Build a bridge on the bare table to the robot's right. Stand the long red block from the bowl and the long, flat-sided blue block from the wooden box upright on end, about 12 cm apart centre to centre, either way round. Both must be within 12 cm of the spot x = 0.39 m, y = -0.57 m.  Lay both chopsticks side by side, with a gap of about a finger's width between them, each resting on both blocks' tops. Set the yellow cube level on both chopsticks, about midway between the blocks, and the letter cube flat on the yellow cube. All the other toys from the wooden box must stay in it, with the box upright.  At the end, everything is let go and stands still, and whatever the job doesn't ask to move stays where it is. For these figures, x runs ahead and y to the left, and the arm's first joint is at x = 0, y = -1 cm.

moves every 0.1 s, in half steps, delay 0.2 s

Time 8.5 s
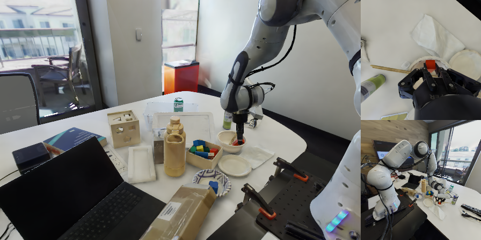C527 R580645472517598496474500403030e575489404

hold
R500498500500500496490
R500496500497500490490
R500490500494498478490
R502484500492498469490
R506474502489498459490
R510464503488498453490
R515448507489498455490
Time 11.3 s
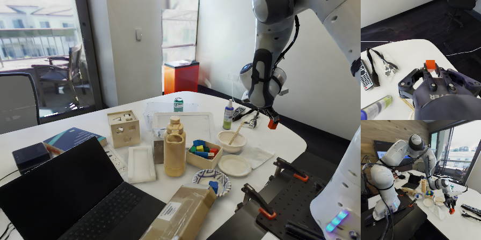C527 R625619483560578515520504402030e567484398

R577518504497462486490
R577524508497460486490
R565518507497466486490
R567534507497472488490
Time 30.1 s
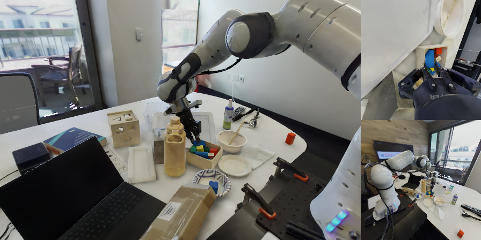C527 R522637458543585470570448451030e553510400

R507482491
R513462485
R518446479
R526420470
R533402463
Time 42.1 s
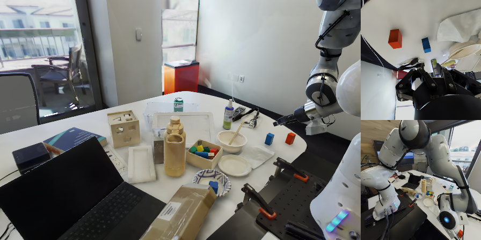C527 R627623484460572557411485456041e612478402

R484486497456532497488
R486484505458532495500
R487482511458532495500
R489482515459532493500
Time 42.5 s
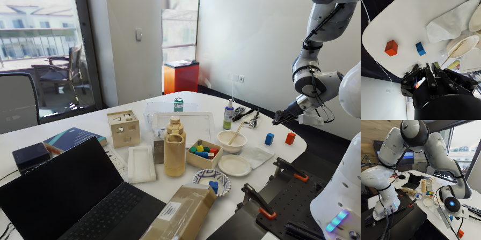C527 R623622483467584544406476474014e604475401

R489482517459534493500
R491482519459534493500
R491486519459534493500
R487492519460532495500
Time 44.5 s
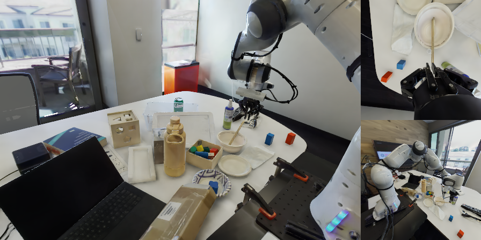C527 R592624497498600501419498559014e567492402

R491514513e503516508
R489514513e505514508
R489516513
R487518513
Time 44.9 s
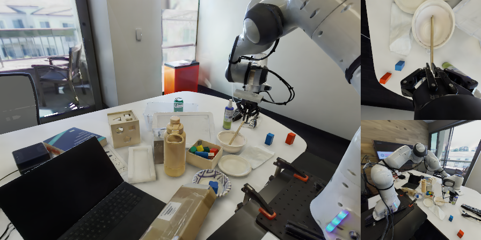C527 R591627498499600500420499560014e566495403

R491516513
R493512515
R497508514
R497504516
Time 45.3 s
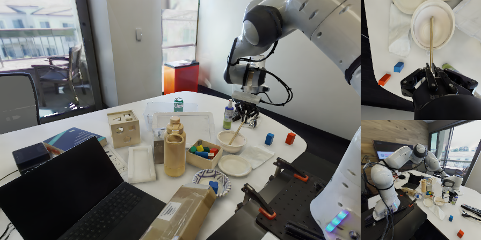C527 R590629497500600499420500560014e565496403

R497502516
R497502514
R499504512
R499504508
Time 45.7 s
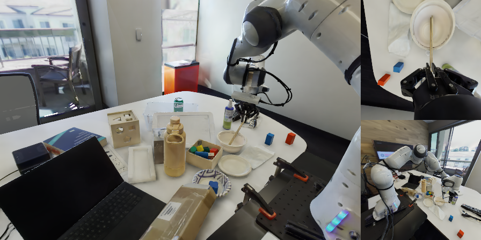C527 R590629498500600499420500560014e566497404

R500504506
hold
hold
hold
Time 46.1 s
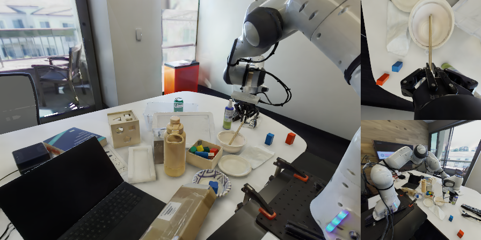C527 R590629499500600500420500560014e567497404

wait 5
R500500500500502500500
R502502500
R502504502500504500500
R502508502
R504510504
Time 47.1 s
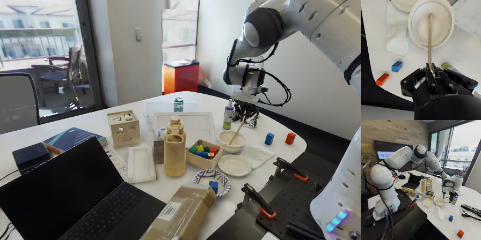C527 R590630500500600500420500560014e567498404

R504514506
R507518508
R505518510
R505518510
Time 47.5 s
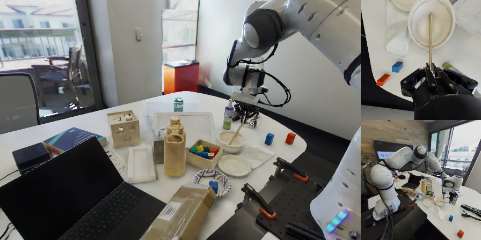C527 R590631499501600500421501561014e567498405

R503514510
R501512508
R499508508
R496504506
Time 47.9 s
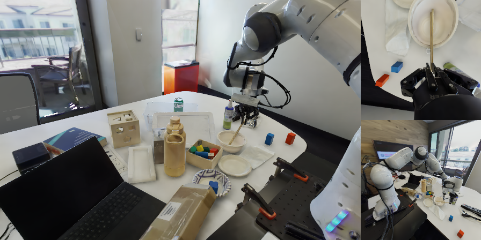C527 R591633500501600500421501561014e567500406

R496502506
R496502504
R498502504
R498504504
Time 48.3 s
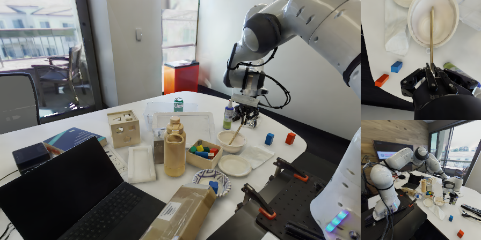C527 R591633500501600500421501561014e567501406

R498504502
R498502502
hold
hold
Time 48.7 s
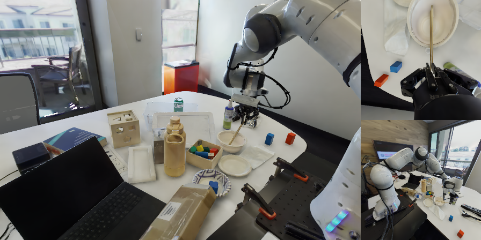C527 R591633501501600500421501561014e567501406

hold
hold
hold
hold
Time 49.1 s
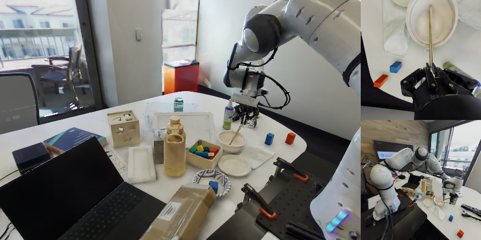C527 R591633501500600500421500562014e568501406

R500500498500500500486
R500500498500500500486
R500500498500500500489
hold
hold
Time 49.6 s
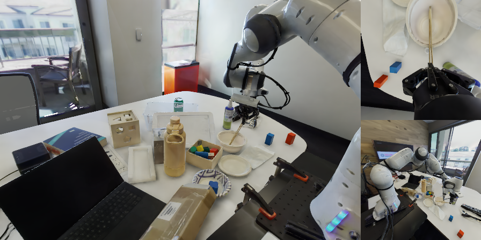C527 R591633501500600500421500562002e568501406

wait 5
R502496498
R502492498
R502482500496500502498
R502470500494500504498
R504450502485500511498
R504434502477500518498
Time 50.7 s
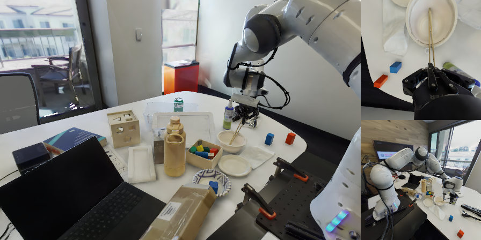C527 R591633501500600500421500562002e568501406

R514420503470502524498
R526414504464504529498
R552426498468514529498
R574442494472522524498
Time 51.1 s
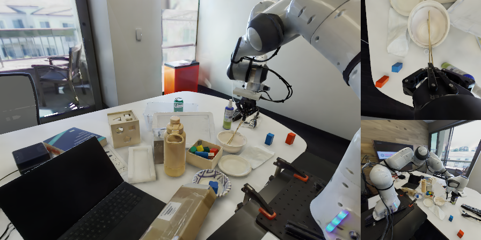C527 R591627501491599490422499563002e572500408

R585468485479530518498
R585484480485538513498
R569494479489536509498
R564496477491538509498
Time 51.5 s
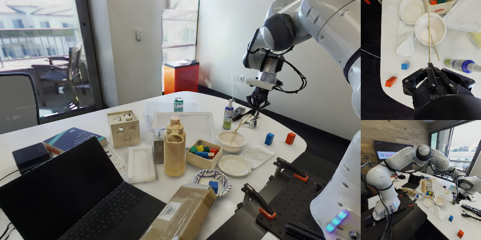C527 R603620501478596481429498570002e585500412

R566498473490540507498
R562498471490538507498
R570496469490540507498
R576494468491542509498
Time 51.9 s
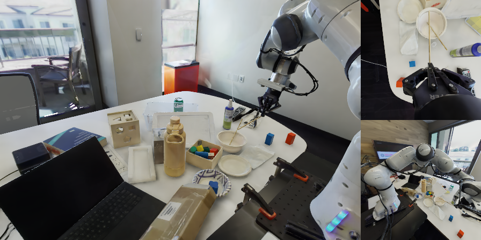C527 R615620499472594483442497582002e592500413

R572492470493540509498
R576492468493542509498
R578492468491542509498
R568490469491540509498
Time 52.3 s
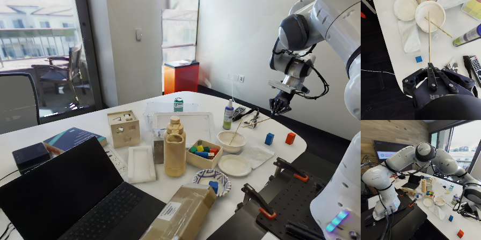C527 R628622496466593488459497591002e598500413

R570494471491536509498e552492496
R574500470491536509498e554498496
R568502473493532509498
R568514477493526509498
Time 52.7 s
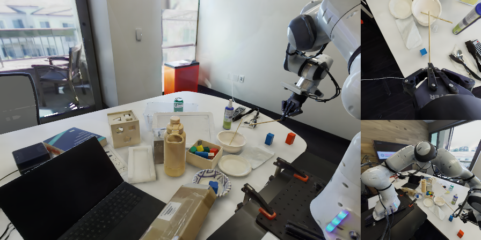C527 R641622493462592493476497597002e605500413

R567524479492520507498
R563530483494514506498
R544524493494510504498
R532526498494506504498
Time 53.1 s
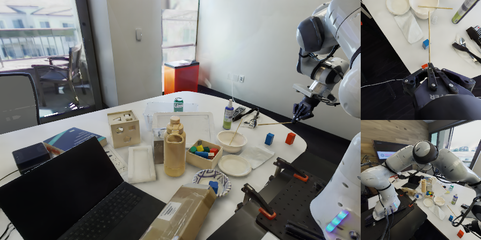C527 R653625489459591497487498599002e612502413

R524526500496504504498
R520528502496502504498
R520526500496502504498
R518522501
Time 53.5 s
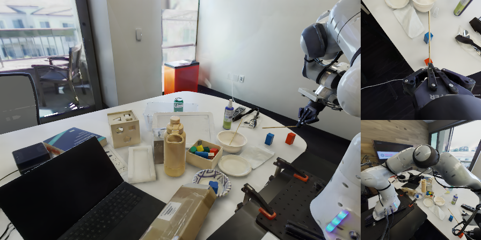C527 R659630487459591497490499600002e617506414

R516516501
R510512503
R506512504
R502512504
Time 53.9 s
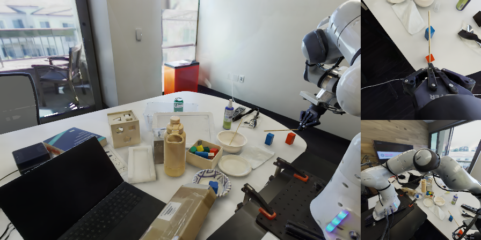C527 R662634486459591497491499600002e619510414

R502514502
R502510502
R502504502
hold
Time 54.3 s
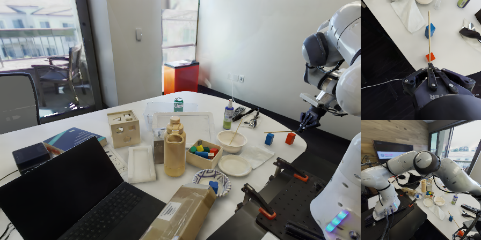C527 R663636487459591497491499600002e620512414

R500496504
R498494502
R498496502
hold
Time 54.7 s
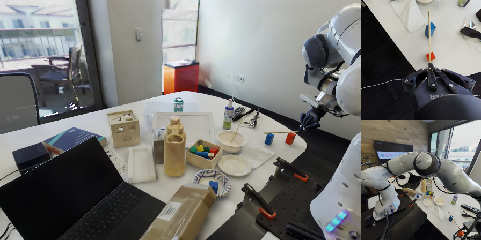C527 R663637487459591497491499600002e621513414

hold
hold
hold
hold
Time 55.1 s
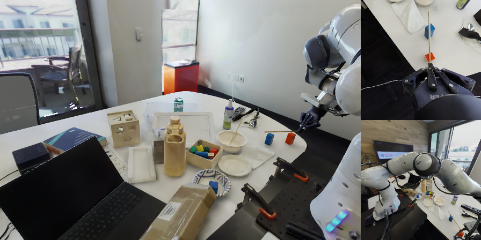C527 R663636487457590497491499600002e622514414

hold
hold
R502498496
R502500496
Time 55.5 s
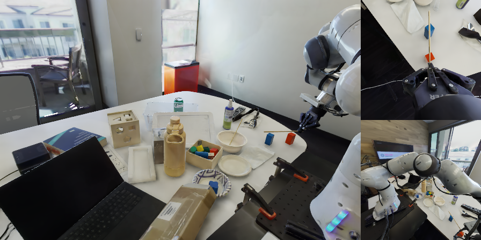C527 R663637487457590497491500600002e622514414

R502502496
R502508494
R502512494
R502518494500502500498
R502522496
R502518498
R502518502
R504516506
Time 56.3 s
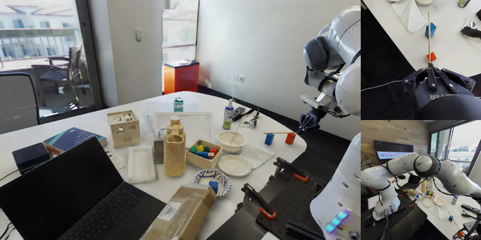C527 R662639486457590496492501600002e622515414

R505514508
R505512510
R505510510
R505508510
